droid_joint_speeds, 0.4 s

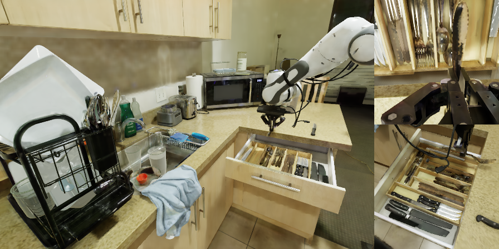R joints -18 48 -15 -86 6 137 56, 621 -393 49, 0 -16 -99, 100 5 -1, 9. Camera 324 675 498, 63 -69 -37, -75 -66 -6

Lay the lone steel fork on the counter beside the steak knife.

[-0.23, 0.04, 0.02, 0.10, 0.02, -0.04, -0.25, 1.00]
